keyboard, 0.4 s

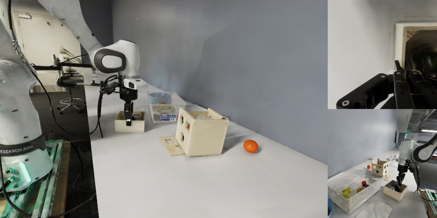R -144 295 676, -1 100 1, -8 -1 100, 6. Camera 344, 2 31 95, 100 -5 0

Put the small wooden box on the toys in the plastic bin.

> x5
